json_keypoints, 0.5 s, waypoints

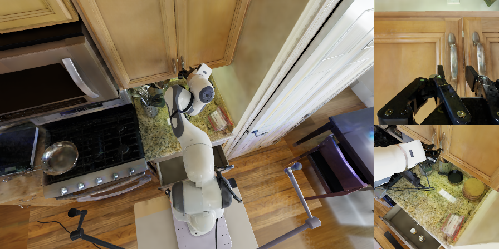R 698 -122 631, 88 2 -47, -1 100 2, 38. Camera 4 59 1400, 42 -11 -90, -25 -97 0
{"arm": {"points": [592.5, -124.5, 688.1, 698.5, -151.3, 630.5, 697.9, -93.1, 631.8]}}

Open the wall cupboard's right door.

{"arm": {"points": [632.3, -117.5, 669.0, 739.1, -142.8, 612.3, 737.0, -84.2, 612.6]}}
